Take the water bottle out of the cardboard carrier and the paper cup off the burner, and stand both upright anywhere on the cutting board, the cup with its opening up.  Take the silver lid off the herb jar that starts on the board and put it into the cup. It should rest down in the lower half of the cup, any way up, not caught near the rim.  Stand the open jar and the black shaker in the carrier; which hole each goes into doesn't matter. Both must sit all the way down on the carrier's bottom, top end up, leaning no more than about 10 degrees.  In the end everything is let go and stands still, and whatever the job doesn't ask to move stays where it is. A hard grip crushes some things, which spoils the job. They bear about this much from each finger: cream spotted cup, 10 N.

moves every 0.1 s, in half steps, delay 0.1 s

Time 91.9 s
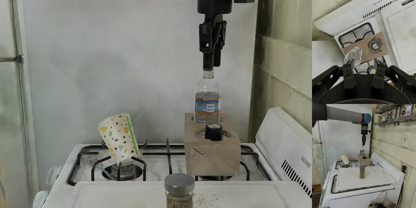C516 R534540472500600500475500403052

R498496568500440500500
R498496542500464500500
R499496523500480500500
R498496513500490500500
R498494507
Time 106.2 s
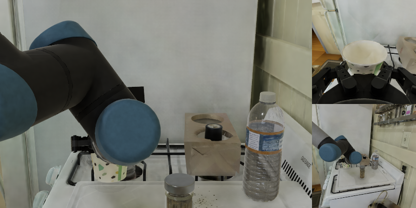C516 R479569418484540590598501517075

R490502453500510500500
R492502475
R495500489
R494500495
R496500499
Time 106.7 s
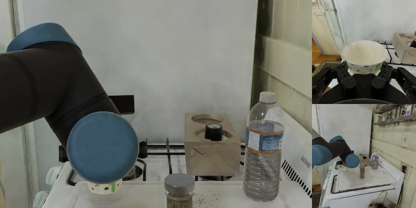C516 R478569412488540591599501513075

hold
hold
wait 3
R502508499
R502516499
R500526500
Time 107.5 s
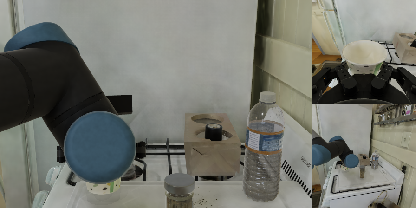C516 R477570412488540591599501513075

R501532502
R501536502
R501536502
R500528500
R500520500
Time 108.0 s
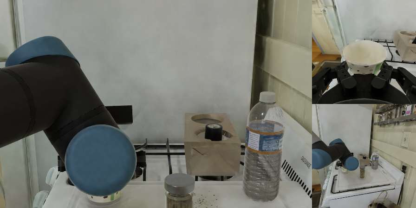C516 R477574412488541591599501513075

R500512500500500500510
R501506502500500500510
R501504502500500500510
R501502502500500500510
hold
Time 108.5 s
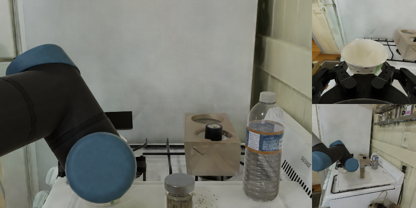C516 R477576412488541591599500513085

hold
R502492485
R503484468
R509468433
R514454402
R540430385500500500479
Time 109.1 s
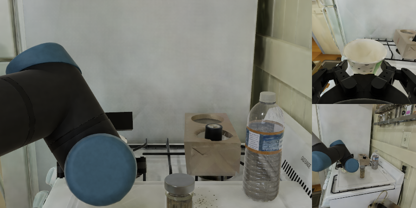C516 R478574408488540591599501513085

R561410379499500498479
R600408375499500498479
R629412375
R650438375499500498490
R660462375
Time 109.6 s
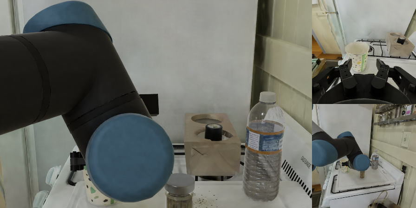C516 R491562390488540591599501513064

R639482395
R615494412
R578498440
R547500463
R525500478
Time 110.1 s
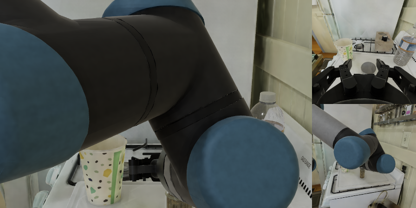C516 R509560377488540591599500513064

R513498488
R506498492
R505496494
R503498495
R501498498
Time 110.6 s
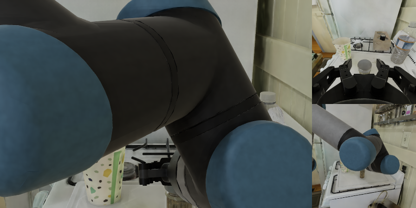C516 R510560375488540591599500513064

hold
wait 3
R497506511
R496514522
R497526530
R496536535
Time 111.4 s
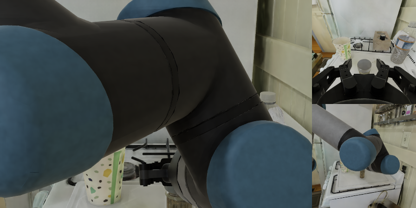C516 R510561376488541591599500513064

R496540535
R495542533
R495532525
R497524518
R497514511
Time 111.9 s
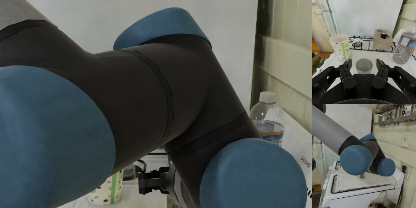C516 R509566380488541591599500513064

R498508507
R497506505
R499504504
R499504504
hold
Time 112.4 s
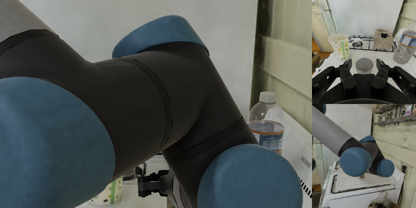C516 R509567381488541591599500513064

hold
hold
hold
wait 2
R500498500500500500460
R500498500500500500460
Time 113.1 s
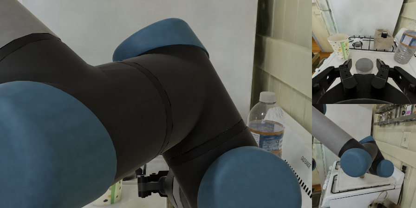C516 R509567381488540591599500513064

R500498500500500500460
hold
R500498500500500500460
R500498500500500500460
R500498500500500500460
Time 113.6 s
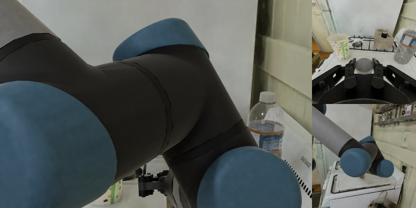C516 R509567381488540591599500513042

R500500500500500500460
R502484499
R501470498
R501458510487500498490
R502448520476500497490
R502462547448500493490
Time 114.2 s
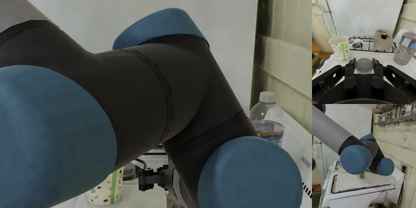C516 R509564382488542590599501513042

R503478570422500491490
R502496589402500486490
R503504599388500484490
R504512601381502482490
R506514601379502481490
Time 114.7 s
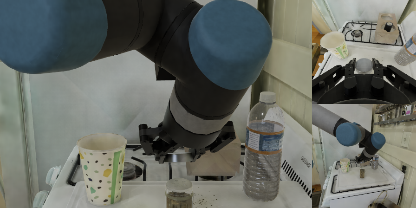C516 R509563395490582556599502514042

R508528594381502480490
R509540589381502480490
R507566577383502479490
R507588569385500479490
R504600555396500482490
